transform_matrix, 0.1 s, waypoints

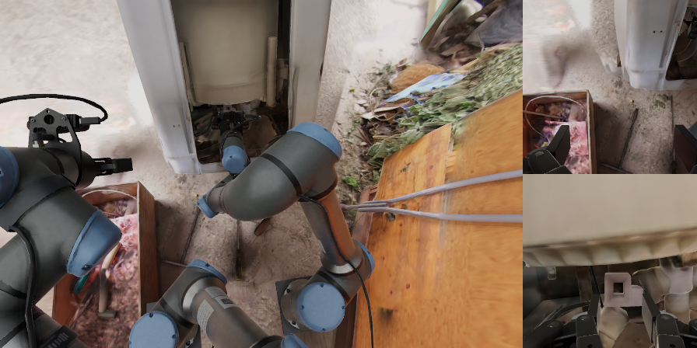R 708 -45 357, 89 -3 -45, -6 -100 -6, 39. L 374 258 672, 47 -4 -88, -4 -100 2, 88. Camera 74 -4 1242, 38 -13 -92, -16 -98 8
right matrix: 0.445 -0.063 0.893 0.708 -0.085 -0.996 -0.028 -0.045 0.891 -0.063 -0.449 0.357; gripper: 0.039
left matrix: 0.881 -0.042 0.472 0.374 -0.028 -0.999 -0.036 0.258 0.473 0.018 -0.881 0.672; gripper: 0.088

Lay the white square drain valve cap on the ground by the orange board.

right matrix: 0.454 -0.062 0.889 0.711 -0.083 -0.996 -0.027 -0.046 0.887 -0.061 -0.457 0.355
